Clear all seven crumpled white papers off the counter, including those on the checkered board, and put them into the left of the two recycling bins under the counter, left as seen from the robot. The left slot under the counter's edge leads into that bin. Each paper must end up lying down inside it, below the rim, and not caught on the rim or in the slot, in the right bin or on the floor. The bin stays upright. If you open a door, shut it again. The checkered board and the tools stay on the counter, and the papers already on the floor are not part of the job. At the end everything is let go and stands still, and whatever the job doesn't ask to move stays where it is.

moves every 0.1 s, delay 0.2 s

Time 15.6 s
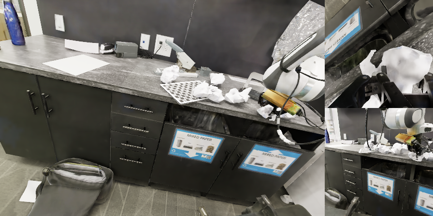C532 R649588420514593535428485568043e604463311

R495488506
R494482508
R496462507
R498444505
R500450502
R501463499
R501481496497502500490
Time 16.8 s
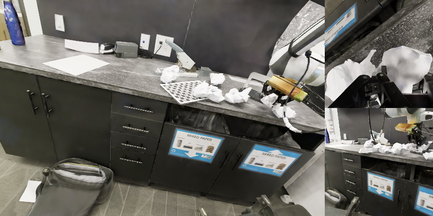C532 R647574422513592536427485567043e601458305

R501497502
R501497502
R500498501
hold
hold
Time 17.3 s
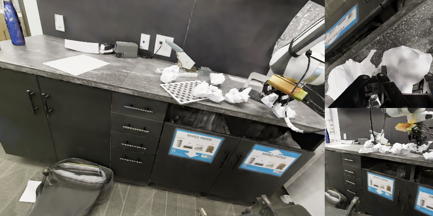C532 R647573423514593535428485568043e601458305

hold
R490497492503494497490
R480494484506489494490
R471496473509486492490
R465499463510485491490
R465502457510486492490
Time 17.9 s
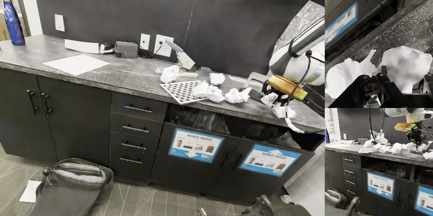C532 R644572421515591539424486563043e600457302

R468507453509489493490
R472511452508491494490
R474513452507493495490
R480510462506494495490
R482513464505495496490
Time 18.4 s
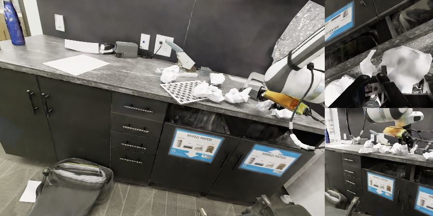C532 R633577408516586548416486553043e598452295

R482515465505496497490
R481519463504496497490
R485516469504497498490
R485520472503498498490
R485524474503498498490
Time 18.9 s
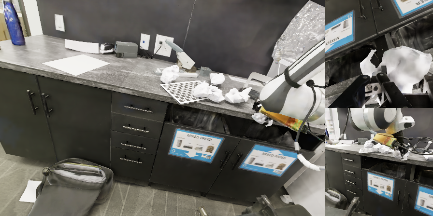C532 R625584395515584551414486549043e597452294

R483530474503498499490
R486526480
R484530486502498499490
R483534492502497498490
R480539494502495498490
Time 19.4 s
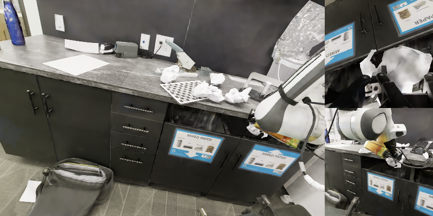C532 R619593386514585551413486547043e597454299

R484533496502496498490
R484534506503495498490
R484533516505493497490
R482536525507492496490
R486531523506493496490
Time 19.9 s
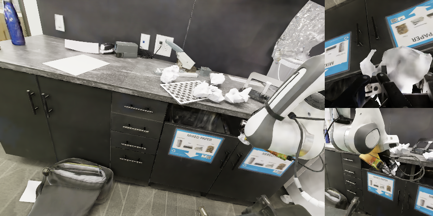C532 R612605385512585552410488542043e596462310

R487529530508492495490
R489526537510491494490
R489524545512490494490
R491520538510492494490
R493519540512492494490
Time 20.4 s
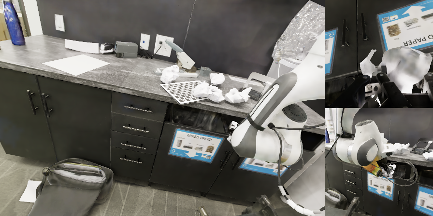C532 R606614394510581558406488533043e595473322

R493516544513492493490
R493514549515492493490
R495512540513493494490
R496510541514494494490
R497508544515494493490
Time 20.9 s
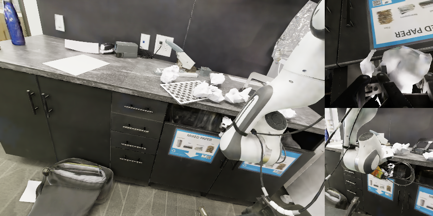C532 R602620409508573567404489524043e593486330

R497506548516494492490
R496506552518494492490
R497507553519494492490
R499507545517495493490
R500509543516496493490
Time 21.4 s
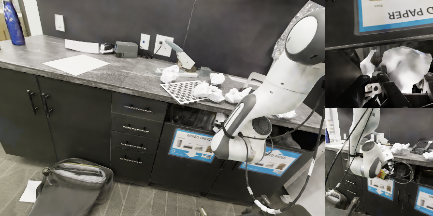C532 R599621425507562578402491516043e591498336

R500509539515497493490e492552511
R500508537514497493490
R501506527512498494490
R501506522511498495490
R502505518510499495490
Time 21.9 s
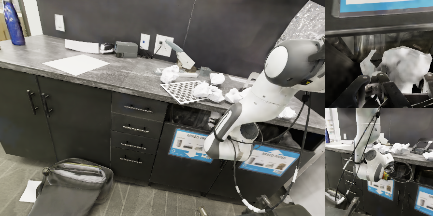C532 R598624438506552585401493511043e590511339

R503505517510499495490
R504504515509499495490
R504504512509500496490
R505503510508500496490
R505503509508500496490
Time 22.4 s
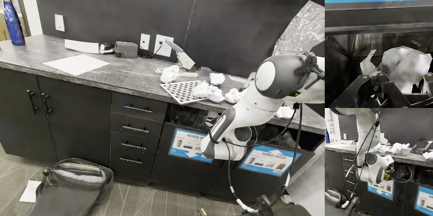C532 R596626444505547588401494509043e589519340

R505503509508500496490
R505502507508500496490
R505501504507500496490
R506501501506501496490e495517500
R506500500505501496540e495514500
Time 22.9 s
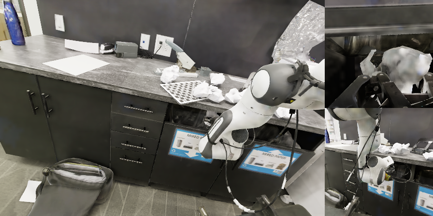C532 R596628448505544589400495508043e588524341

R506499499505501497540
R506498498505502498540
R506499498504502498538
R505501498503501498529
R503500499502500498519
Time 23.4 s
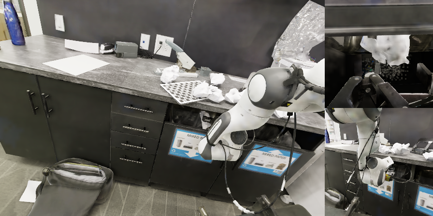C532 R597627448506541591400496508069e588526341

R501499500501500499510
hold
hold
hold
hold
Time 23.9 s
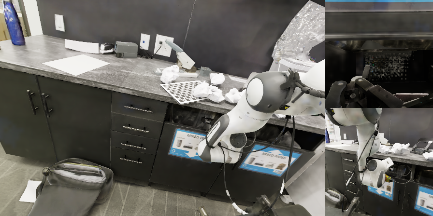C532 R597628448507539592400498508088e587528341

hold
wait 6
R501502486495500500500
R502504473490501500500
R504501459485502500500
R505496451481502501500
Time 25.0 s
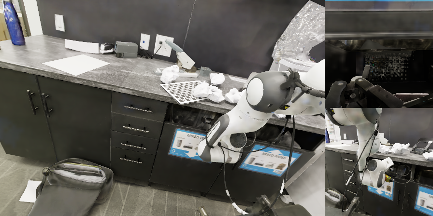C532 R598628446507541591400498509088e587525340

R505493450480502501500
R508486448480503502500
R511483447479504503500
R513481446479505504500
R524474443479507505500
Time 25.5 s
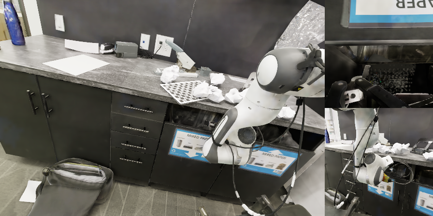C532 R600627432510557582401499512088e588509338

R533467441479509506500
R544459444481511507500
R549453448484511507500
R551449456487511507500
R552448462490510506500
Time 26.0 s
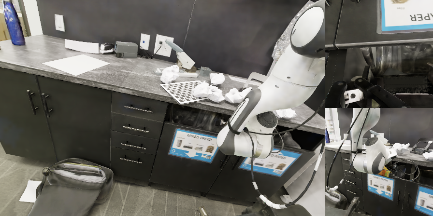C532 R613617416515573567403499523088e593486330

R551448471493510506500
R551448477495509505500
R550449484497509504500
R549449489498508503500
R547450494499507502500
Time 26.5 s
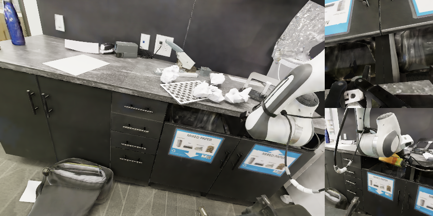C532 R634598408520578560406498535088e602467315

R546451497500507501500
R546451500500506500500
R546452504500506499500
R548451506501505498500
R550450508501505497500
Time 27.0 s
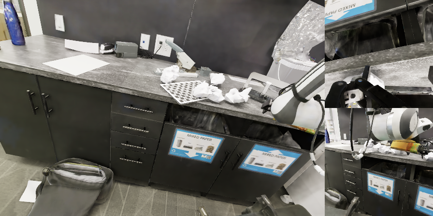C532 R652580407526576559409498542088e606458302

R536465505500503498500
R522480503
R509493501
R502500501
R500501502
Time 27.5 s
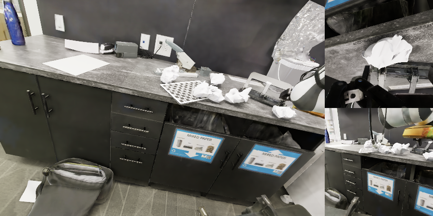C532 R665567409531574560411501546088e607454296

R501501501
R503500501
R503499501
R502499501
hold
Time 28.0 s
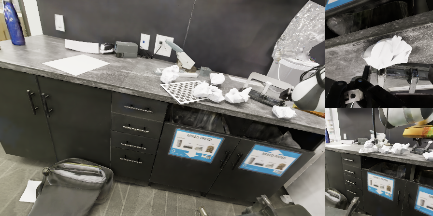C532 R665567409530575559411500546088e608454296

hold
hold
hold
hold
hold
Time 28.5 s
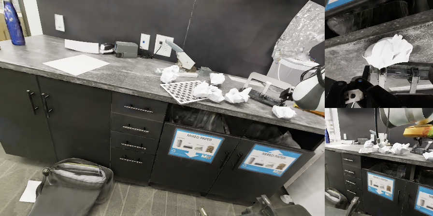C532 R665567409530575558411500546088e608455297

R504512509
R508523518
R510530523
R514538530
R516541534
R516536532
R515529529
R512519523504500499500
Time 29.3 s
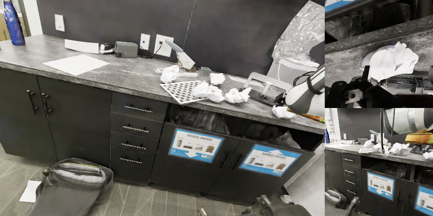C532 R668578416530577556411501546088e612461305

R509511517504500499500
R506505512504500499500
R504502509503500499500
R503500507503500500500
R502500505503500500500
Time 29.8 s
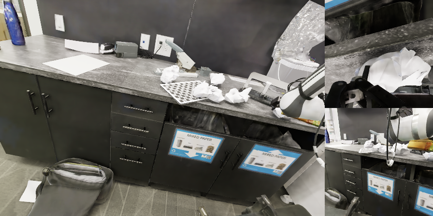C532 R670583421530577556411501546088e614467311

R502501504503500500460
R502502504503500499460
R502502504503500499460
R501502503502500499460
R501502502501500500460
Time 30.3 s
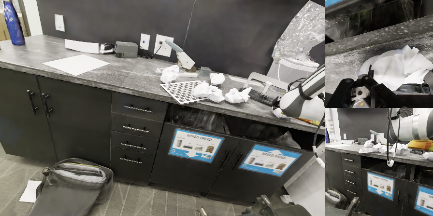C532 R671583422530576558411500546066e615467311

R501503500500501500460
R501503500500501500460
R501503499499500500460
R500503499499500500460
R500502499
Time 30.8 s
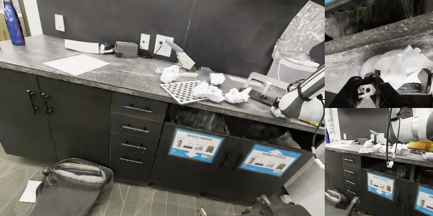C532 R671583422530575559411499546060e615467311

R500502499
R500502499
R500502499
R500495499
R500487499
R500465499
R500443498
R499445497
R498454495
R496471492
R495485491
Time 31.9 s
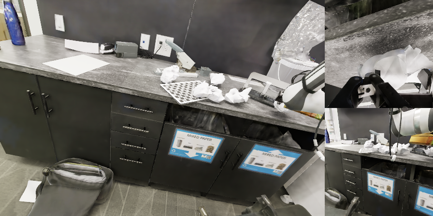C532 R672572424531575559412499547060e614464308

R495491491
R495491491
R496490491
R497490493
R498493495
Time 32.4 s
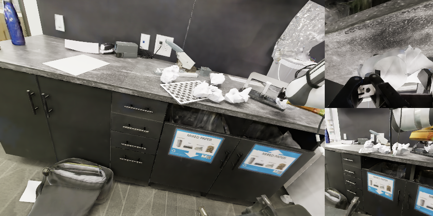C532 R671570423530575559411499546060e614462305

R499497497
hold
R500502501
R501502502
R501502503
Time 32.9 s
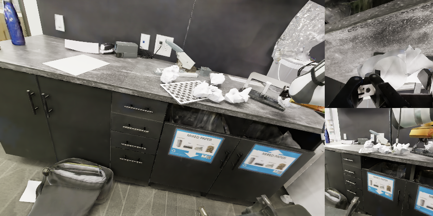C532 R671568421530576558411500546060e613460303

R501501503
R501501503
R501501503
R501501503
R501501503
R501501503
R490504494502501502490
R478507485503502504490
R477507484503502504490
R469507477504502505490
R464505473505503506490
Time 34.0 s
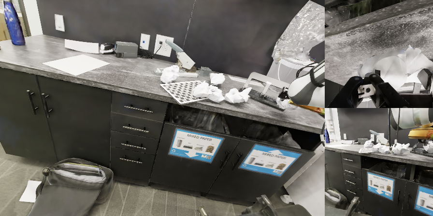C532 R668571420529576558411499545060e612460302

R459504468505504506490
R467501472505504505490
R466502471504503505490
R466503470504503504490
R463505467504503504490
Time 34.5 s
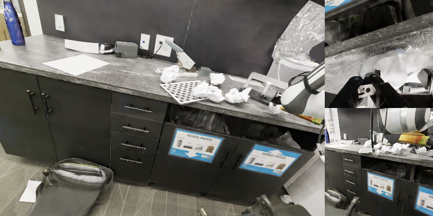C532 R656576413525576561411492546060e610458301

R469503471504503504490
R467505472503501503490
R468507473502500502490
R464510472502500502490
R472506478
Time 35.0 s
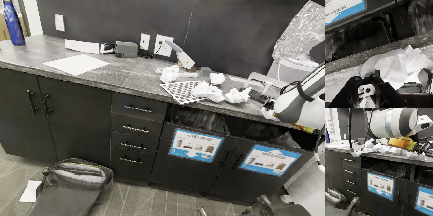C532 R644581405521576562411488544060e607457301

R471509480502499501490
R470512482501497500490
R467517482501496499490
R473515486501497499490
R472519489501496498490
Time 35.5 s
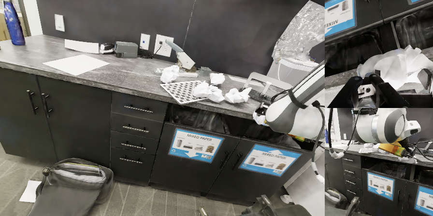C532 R632587399517576562410486541059e604457302

R471522492501495498490
R467525493502494498490
R473521495502495498490
R474523499502495497490
R474524503503494496490
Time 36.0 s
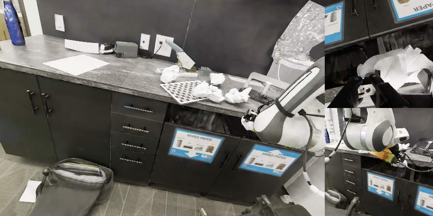C532 R619595397511577563407486533059e602461309

R471526508504493496490
R477522509504494496490
R479523516505494496490
R480523523507494495490
R478524529508494494490
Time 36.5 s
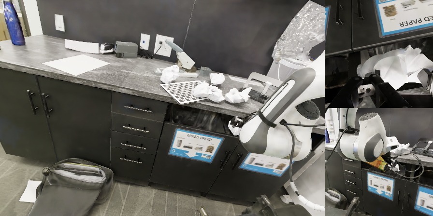C532 R608605398507576565404487524059e599469318

R484519525507496495490
R485519529508496495490
R487517535510496494490
R487517541512495494490
R491514534511497494490
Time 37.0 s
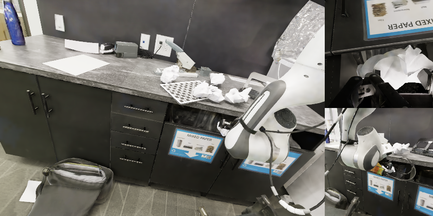C532 R599613407504572570402490516059e596481327

R492515537512497494490
R493514540513498494490
R492514546514497493490
R493514550515498493490
R493513553516498493490
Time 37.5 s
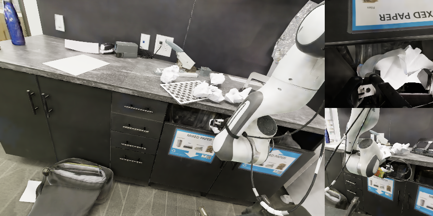C532 R594619419502563577401492509059e593494334

R496510546515499494490
R498509544515500494490
R500507541514500494490
R500505539513500494490
R501502529511500495490
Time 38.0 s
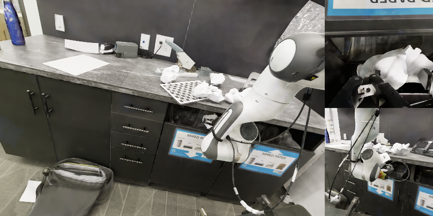C532 R591624435502553585400495505059e591509339

R501500525510501495490
R502499522510501495490
R501498520509501495490
R501498518509501496490
R501497516508501496490
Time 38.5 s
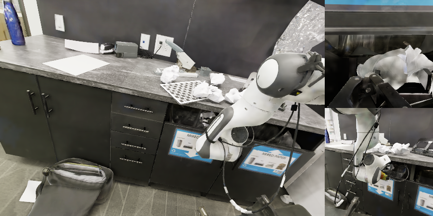C532 R590626443503546589400497504059e589519340

R502497514508501496490
R502496513508501496490
R502496513508501496490e486521499
R502496511507501496490e485518499
R501495508506501497490
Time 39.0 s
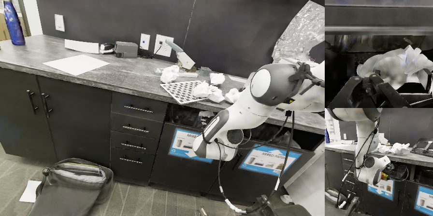C532 R589627448503542591400499504059e588525341

R501494505505501498490
R501494504505502499529
R503493503505502499529
R503493502504502500529
R501495501503501500522
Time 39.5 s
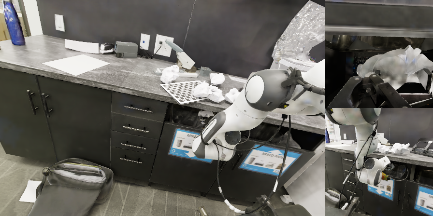C532 R590627450504540592400501504067e586528341

R501497500502501500512
hold
hold
hold
hold
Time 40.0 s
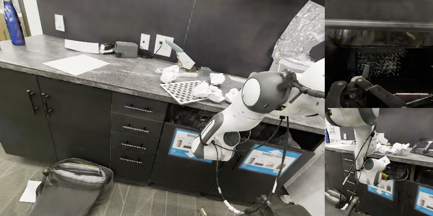C532 R590626450505537593400501505089e584529340

hold
hold
hold
hold
hold
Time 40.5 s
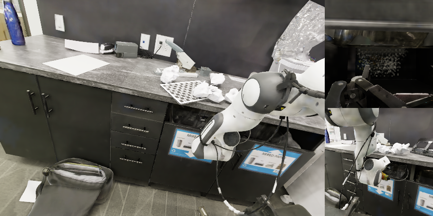C532 R590626450505537593400501505089e584527340

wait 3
R496503486494499502500
R492507472488498504500
R488505457482497505500
R484501448477496507500
R485496451477496506500
R486488449475496506500
R486483446473497506500
R488483451476497506500
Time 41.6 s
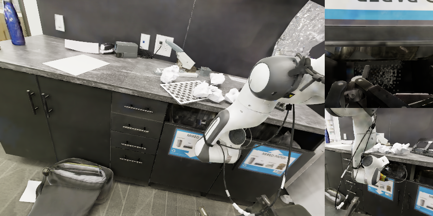C532 R587629438501553585400496503089e585515339

R488473447474498505500
R488465443472498505500
R490450442469499504500
R492434442468499502500
R494444452476499501500
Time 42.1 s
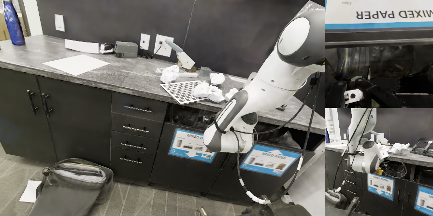C532 R584622426497574567401491505089e588491332

R499436457479501500500
R503435459479503500500
R508432467479509502500
R512425475481514503500
R513430482485519505500
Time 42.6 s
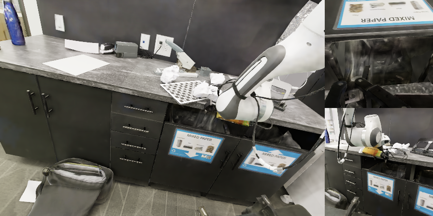C532 R585600418498589545401491513089e590466314

R513440488488522506500
R512455493490524506500
R510466497491525506500
R509475500492526506500
R508479503493526506500
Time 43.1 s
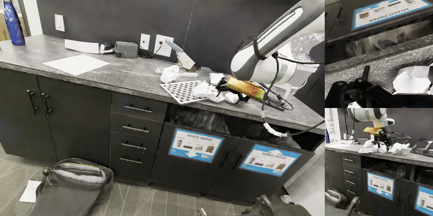C532 R591577418502594534410487541089e590454299

R509483504493526505500
R509485505494527504500
R509487507494527504500
R510490508495527503500
R511494510495526501500
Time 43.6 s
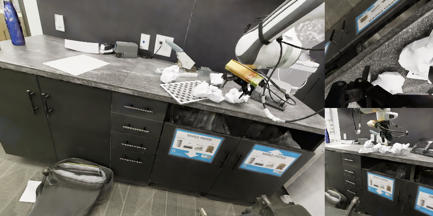C532 R595569422505595529432482571089e589454299

R512497511495526500500
R511499512495527500500
R511499513496527500500
R512499513496527499500
R513500513497527498500
